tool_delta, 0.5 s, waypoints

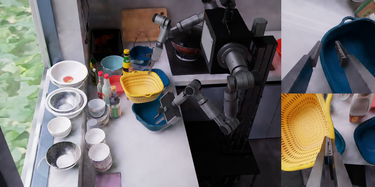R 53 1288 1633, -33 88 -34, 6 37 93, 2. L 90 1435 1374, -53 84 11, -23 -27 93, 27. Base. Camera 1569, 0 67 75, 100 0 0

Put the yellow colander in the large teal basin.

R501499500500500500498 L522485493499500500501 B500500499
